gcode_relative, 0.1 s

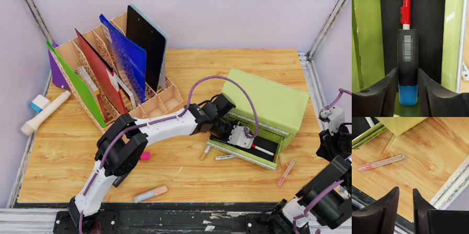R 207 -441 147, 47 35 -81, 59 -81 -1, 21. L 293 -171 68, 2 -68 -73, -85 38 -37, 26. Camera -167 7 972, 51 1 -86, 2 -100 -1

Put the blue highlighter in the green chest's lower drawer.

T1 G91 G1 X0.0 Y0.0 Z0.0 A0.0 B0.0 C0.0 S21.5
T2 G91 G1 X1.2 Y-0.4 Z-2.8 A0.1 B-0.1 C0.0 S0.0
